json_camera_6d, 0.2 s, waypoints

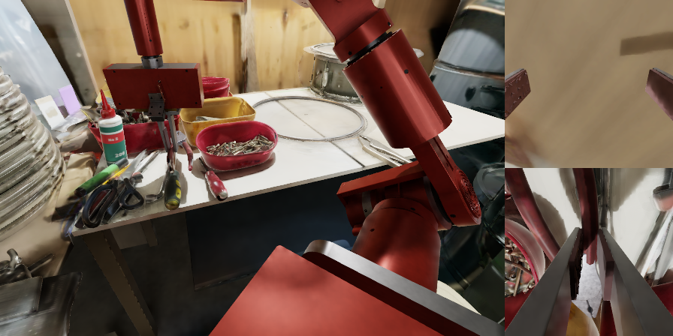R -181 -51 536, -1 80 60, -100 3 -5, 10. L -493 357 -110, 2 82 57, -59 47 -66, 94. Base. Head -54 34. Camera 329, 0 -83 -56
{"right": {"position": [-0.181, -0.051, 0.536], "rotation": [0.054, 0.596, -0.801, -0.999, 0.027, -0.047], "gripper": 0.010}, "left": {"position": [-0.493, 0.357, -0.110], "rotation": [0.806, 0.323, -0.496, -0.592, 0.467, -0.657], "gripper": 0.094}, "base": [0.000, 0.000, 0.000], "head": [-0.950, 0.599]}

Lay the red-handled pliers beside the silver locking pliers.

{"right": {"position": [-0.181, -0.055, 0.527], "rotation": [0.053, 0.596, -0.801, -0.999, 0.026, -0.047], "gripper": 0.000}, "left": {"position": [-0.493, 0.358, -0.110], "rotation": [0.806, 0.323, -0.496, -0.591, 0.466, -0.658], "gripper": 0.094}, "base": [0.000, 0.000, 0.000], "head": [-0.948, 0.598]}
